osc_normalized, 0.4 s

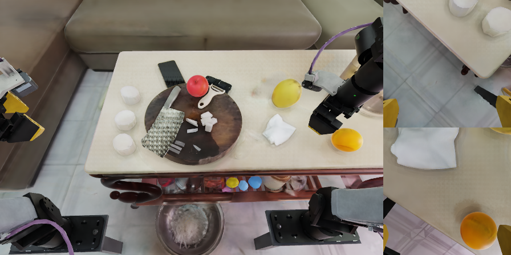R 239 -365 147, 18 0 -98, 66 -74 12, 92. L 225 371 173, 34 -34 -88, -71 -70 0, 85. Camera -77 -4 549, 58 -2 -82, -3 -100 1

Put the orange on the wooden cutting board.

[-0.100, -0.565, -0.046, 0.090, 0.008, -0.606, -0.99, 0.000, 0.000, 0.000, 0.000, 0.000, 0.000, -0.84]
